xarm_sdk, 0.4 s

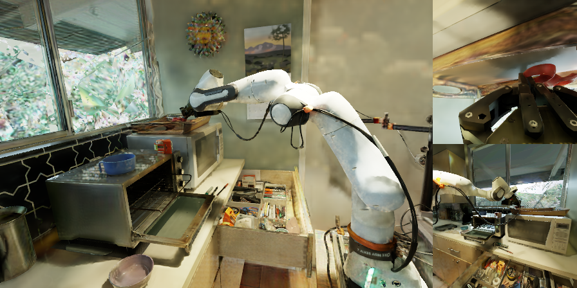R 823 -333 385, 71 -35 -61, 45 89 2, 5. Camera 193 758 508, 37 -90 -22, -93 -37 -5
arm.set_servo_cartesian([823.0, -332.6, 384.8, 177.8, 52.2, 151.4])
arm.set_gripper_position(45)

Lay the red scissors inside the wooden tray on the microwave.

arm.set_servo_cartesian([863.9, -330.5, 357.2, 180.1, 47.6, 155.9])
arm.set_gripper_position(4)
